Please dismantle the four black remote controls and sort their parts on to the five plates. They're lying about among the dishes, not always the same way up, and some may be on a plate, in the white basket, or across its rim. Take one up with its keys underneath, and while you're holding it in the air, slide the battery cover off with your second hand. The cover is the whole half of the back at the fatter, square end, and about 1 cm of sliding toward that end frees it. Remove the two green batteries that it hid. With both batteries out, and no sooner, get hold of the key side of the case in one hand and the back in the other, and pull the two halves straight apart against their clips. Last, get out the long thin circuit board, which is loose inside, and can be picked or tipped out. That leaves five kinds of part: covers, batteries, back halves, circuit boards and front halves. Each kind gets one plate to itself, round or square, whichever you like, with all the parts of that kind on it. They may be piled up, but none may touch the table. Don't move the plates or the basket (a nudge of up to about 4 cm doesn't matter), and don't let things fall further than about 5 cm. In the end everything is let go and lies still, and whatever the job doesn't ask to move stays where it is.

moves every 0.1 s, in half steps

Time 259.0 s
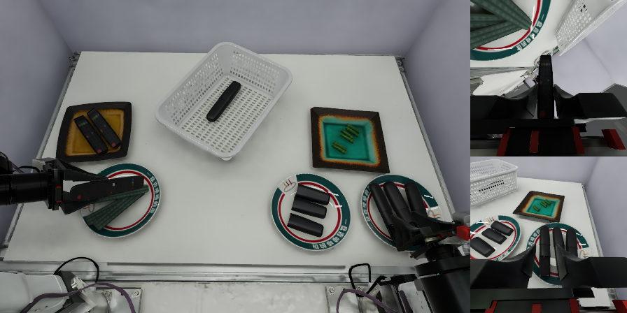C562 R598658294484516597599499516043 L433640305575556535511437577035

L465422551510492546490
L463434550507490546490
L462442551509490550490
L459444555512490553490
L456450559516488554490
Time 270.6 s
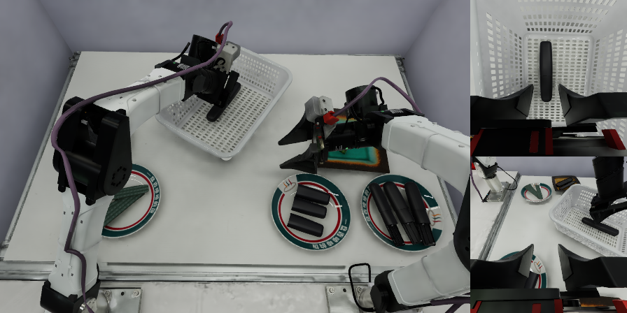C562 R529644326403525499499500600054 L491666386536573558585500448058

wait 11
L499516504
L503530510
L503540510501500498500
L504542508
L502532507
L500530503
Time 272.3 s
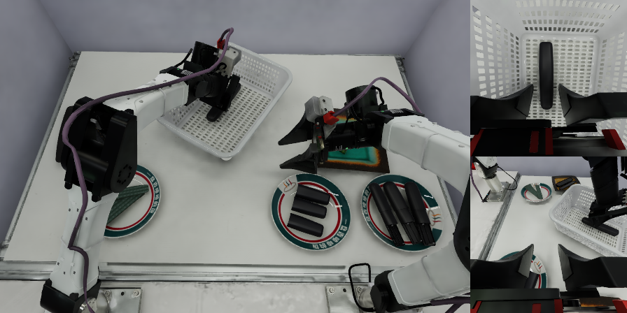C562 R529644326403525499499500600054 L492671388536572559585500448058

L498540496500500500494
L495548493496500502494
L495542491496500502489
L495530491496500502493
L495518491497500500495
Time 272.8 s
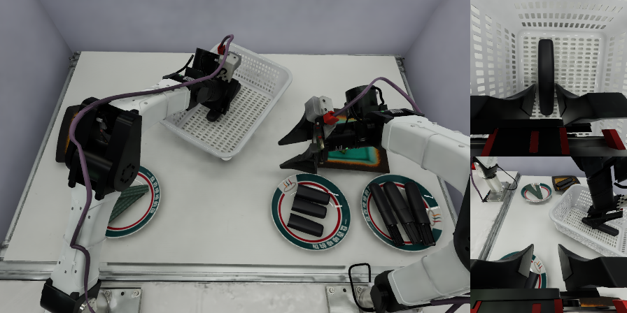C562 R529644326403525499499500600054 L492676389536572560585500448046

L495512491
L495514491
L493514489
L495510491
L495506491
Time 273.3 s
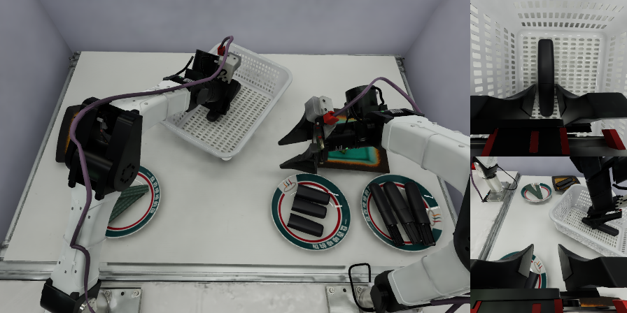C562 R529644326403525499499500600054 L492676389537571560585500448046

L495508491496500502460
L493506489495500503460
L492506491495500503465
L491506493495500503465
L492506491495500503465
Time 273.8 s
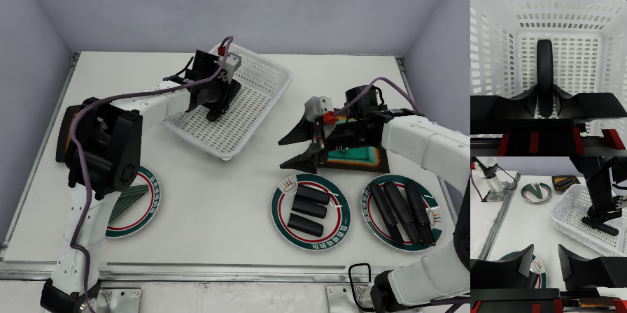C562 R529644326403525499499500600054 L493676388538571560585500447035

L490476490496500505490
L493446487496500505490
L493448487
L493422477499506502490
L498398473503512500490
L501378470505516497490
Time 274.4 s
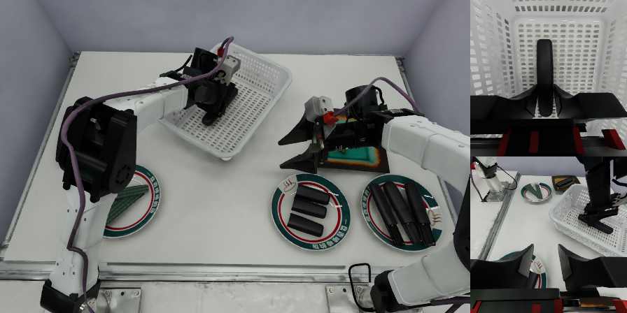C562 R529644326403525499499500600054 L490674382535577553583500445035

L507360465511522493490
L514352463514526488490
L516356457516530487490
L517384472516524487490
L516394467514526488490
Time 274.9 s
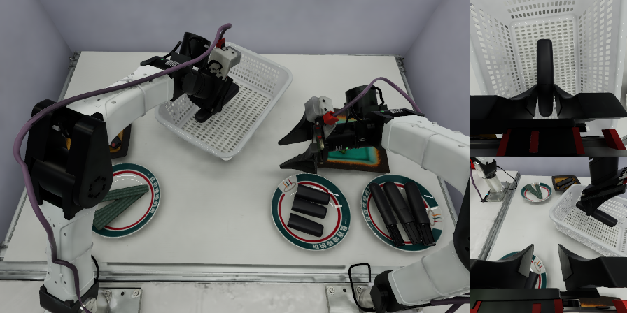C562 R529644326403525499499500600054 L489658373542577548576500435035

L516400457513530487490
L515396443511534489490
L517400460513528487490
L519394456517530485490
L520402449517534485490
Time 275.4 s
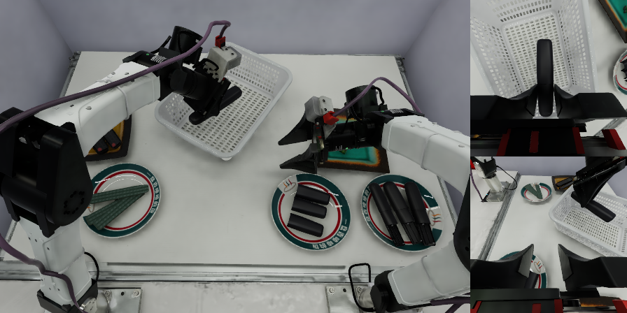C562 R529644326403525499499500600054 L489650363549577541565499424035

L518412432513538487490
L518416422511542486490
L522420418512546484490
L522432423512544484490
L523450419512546484490
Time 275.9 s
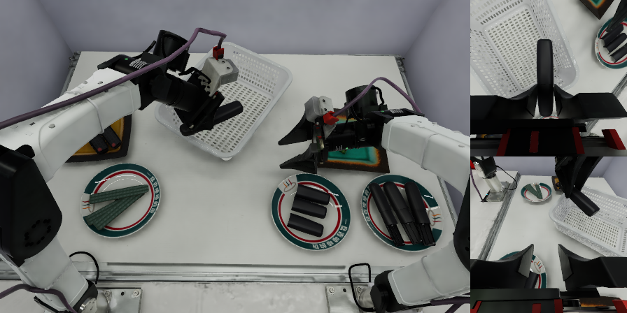C562 R529644326403525499499500600054 L487643348558576529548497412035

L524462417512548484490
L526470421511544486490
R489498494502502501508 L528478423512546484490
R480498487503502502508 L530486427514546483490
R474498482503502502506 L527494424512546481490
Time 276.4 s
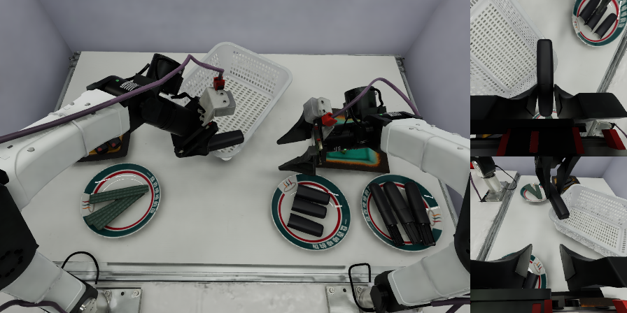C562 R528645325403525500499499600061 L486647331563577514527495404035

R467494477504504501500 L530502430512544481490
R465488483506506502500 L532508436513542480490
R465490483506506502500 L532516436513542480490
R475490490506506502500 L528512451510532485490
R472492491506508502500 L526524451506530487490
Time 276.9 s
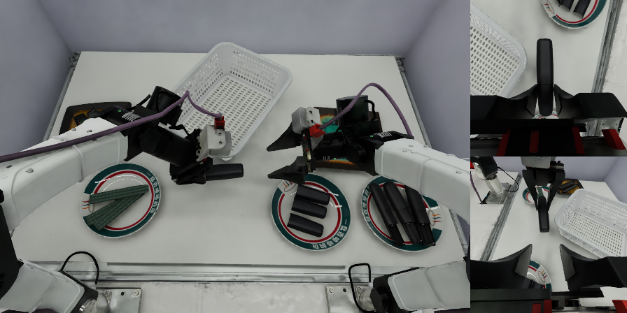C562 R522644321403525501500496600061 L486656317566575501507495400035

R468492485506508502500 L530520462511530483490
R460492476508508503500 L529530457510532480490
R468490485506508505500 L532514469510526480490
R458486482509510505500 L536488490512520479490
R445486477511514506500 L540466511515512478490
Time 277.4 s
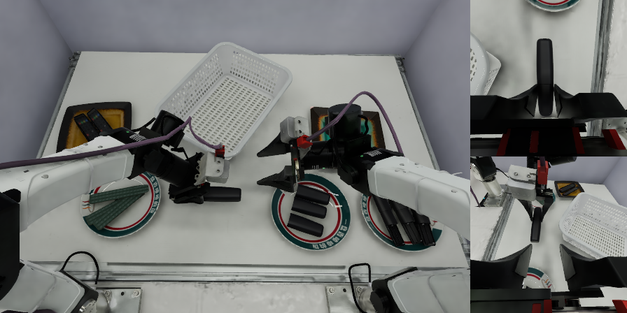C562 R515645316403524503502494600061 L485665309565575493496494400035

R438486469511512506500 L537464514512510479490
R438496472509514505500 L534466512510508480490
R451504487506518502500 L532466508508508481490
R464510494503516502500 L529468508507506485490
R480522500496514499500 L522474505504504488490
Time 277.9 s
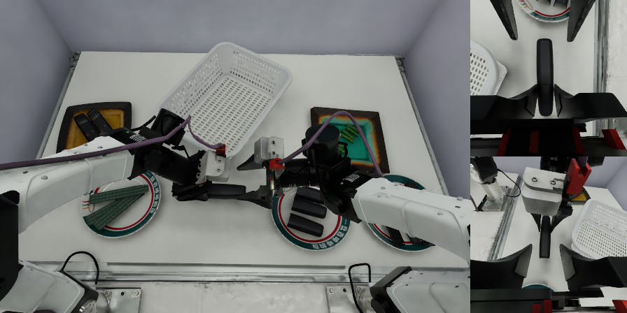C562 R504646309403524505503491600061 L488663310569572493492498400035

R494530508494512498500 L513480506503502492490
R501542508489510494500 L508486509
R502536501491508495500 L504492508
R501530498492506497500 L501494508
R501526498494504498500 L499496507
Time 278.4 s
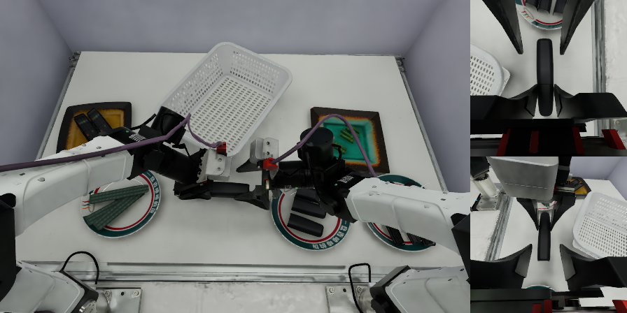C562 R504651310404528508507494600061 L489661310572569493491499400035

R501528498492504497500 L499498504
R500530497491504498500
R500528497492504497500 L497504500
R500526497492504497500 L496504499
R501520498494502498500 L496504499
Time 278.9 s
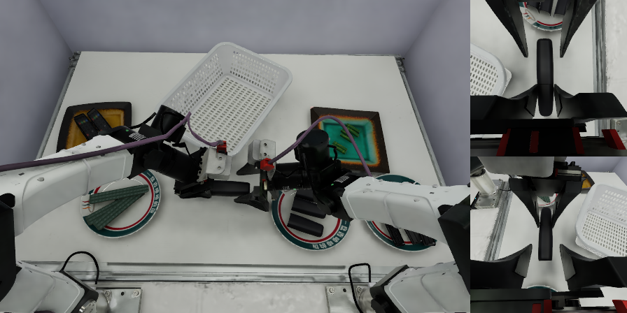C562 R504654310405530507507498600061 L490660311572569494491500400035

R500514497 L496504499
R500510497 L496504499
R500508497 L496504499
R500508497 L496504499
R500508497 L496504499
R500506497 L497504500
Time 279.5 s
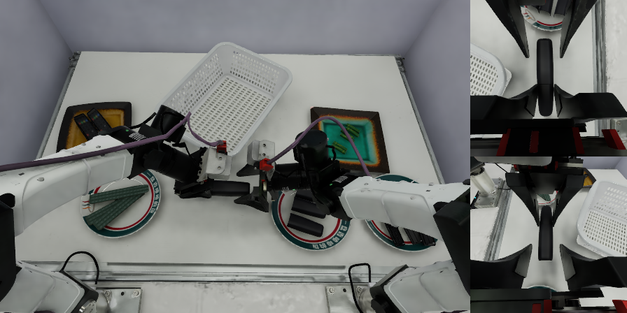C562 R504656310405531507507499600061 L490660311572569494491500400035

R500504497 L498504499
L498504499
L498504499
L497504500
L498502499
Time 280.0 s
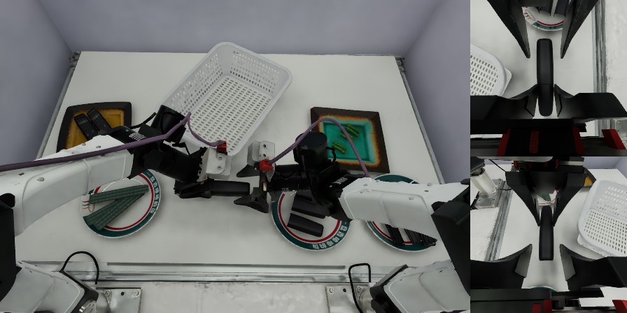C562 R504656310405530507508500600061 L490660311572569493491500400035

L498504499
L498502499
hold
hold
R500498500
R502496501502500501500
R502496501
R500496500
R500494500
R500494500
R502494501
R502494501
R499494502
R499494502
R499494502
R500494500
R500496500
R500496500
R500496500
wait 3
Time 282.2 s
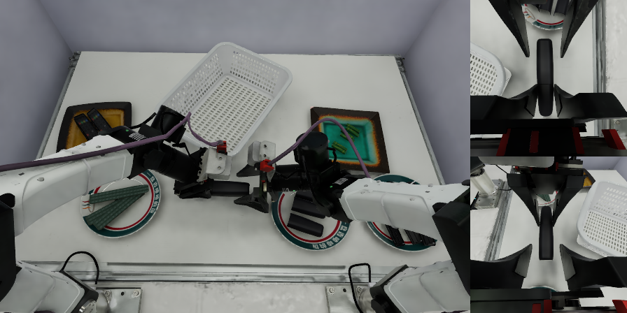C562 R504655310405530508508499600061 L489661311571570494492499400035

hold
hold
hold
R500500500500500500460
R500500500500500500460
R500500500500500500460
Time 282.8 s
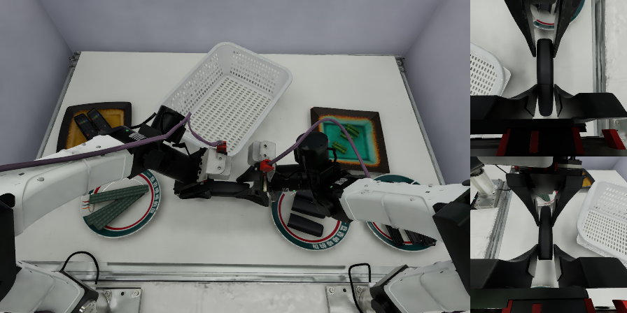C562 R504655310405530508508499600032 L489661311571570493491499400035

R500500500500500500469
R500500500500500500469
R500500500500500500469
R513500500500502497490
R524500501499506494490
R536500500499508489490
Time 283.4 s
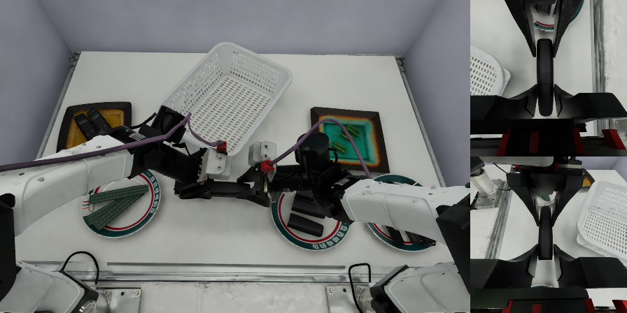C562 R505655309405530509509499600032 L490660310572569492491499400035

R542502498498508486490 L498502503
R551504500498510483490 L493506505
R560508499498512480490 L486508504499496507490
R567512496496516476490 L479514504500494510490
R573518494494518472490 L470520502497492513490
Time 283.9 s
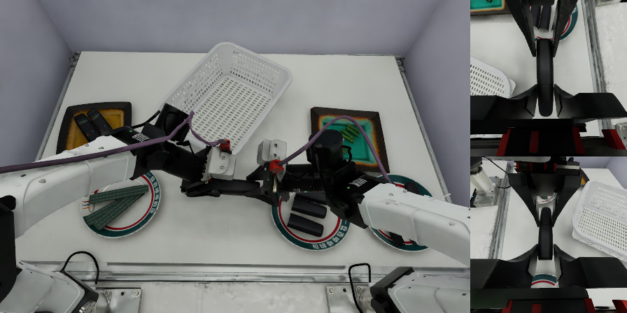C562 R510650309407534513512495599032 L496657310578562491485504401035

R580526492491518470490 L462528500495490519490
R589532491488520467490 L452534500491486524490
R599536491486522463490 L442540500491484528490
R607538487482524458490 L432550500488482531490
R614544485480528454490 L422560499486480537490
